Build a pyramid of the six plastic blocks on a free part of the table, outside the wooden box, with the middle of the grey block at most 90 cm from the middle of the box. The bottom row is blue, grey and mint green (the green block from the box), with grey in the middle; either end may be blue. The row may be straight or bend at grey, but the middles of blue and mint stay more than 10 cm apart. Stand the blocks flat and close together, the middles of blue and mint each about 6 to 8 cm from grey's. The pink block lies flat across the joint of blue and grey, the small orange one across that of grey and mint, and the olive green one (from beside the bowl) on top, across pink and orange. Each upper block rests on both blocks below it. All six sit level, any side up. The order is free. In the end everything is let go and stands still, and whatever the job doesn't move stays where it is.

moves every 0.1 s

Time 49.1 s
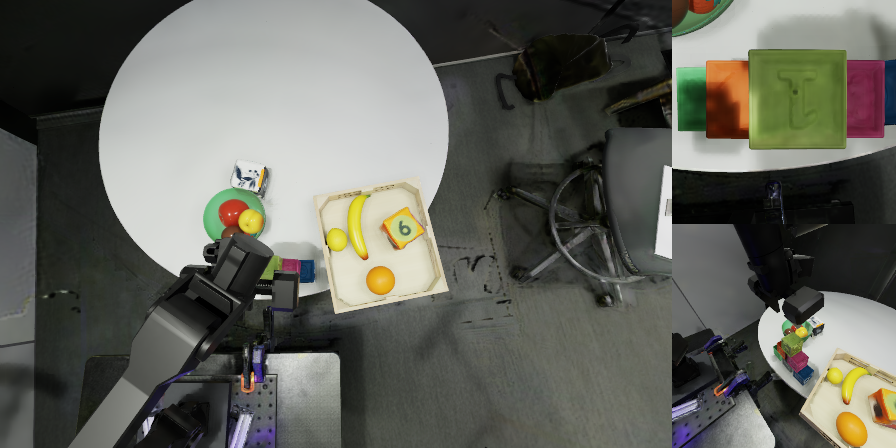C577 R462655261501595530600501494084

hold
hold
hold
hold
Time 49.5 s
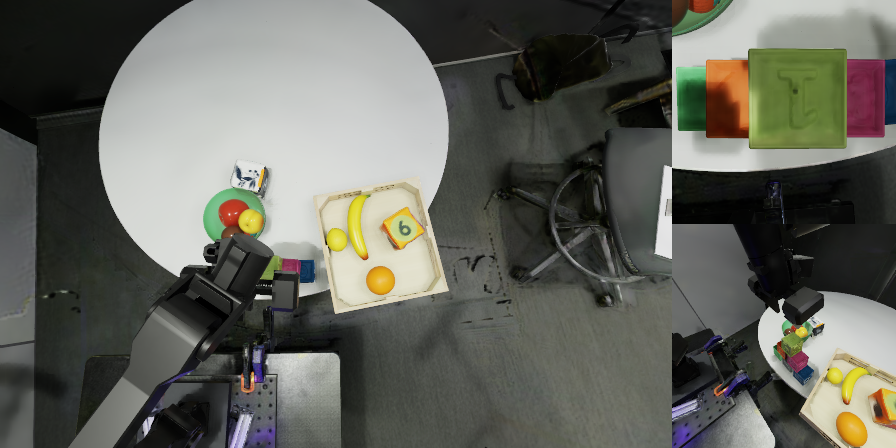C577 R462655261501595530600501494084

hold
hold
hold
hold
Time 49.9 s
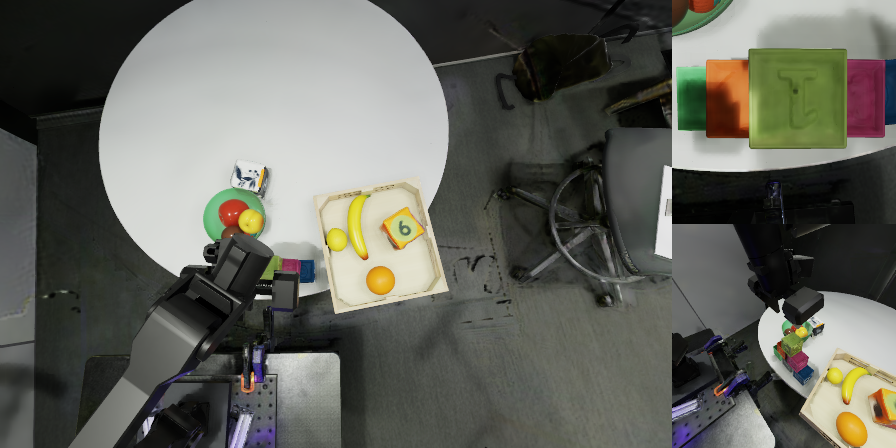C577 R462655261501595530600501494084

hold
hold
hold
hold
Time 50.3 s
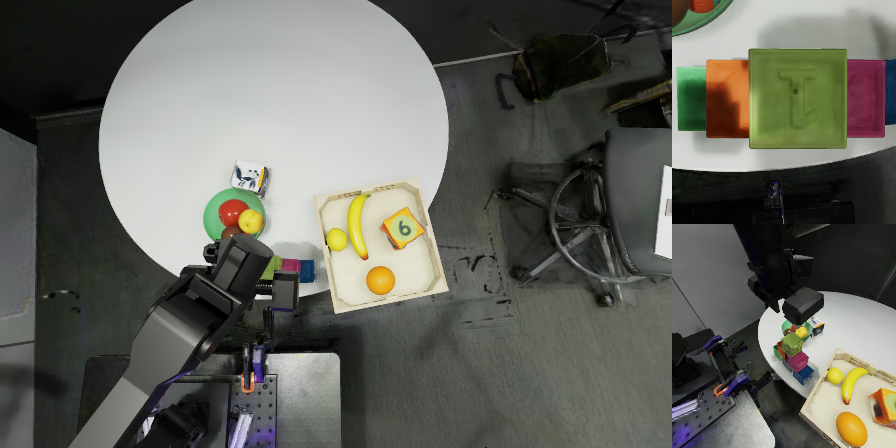C577 R462655261501595530600501494084

done
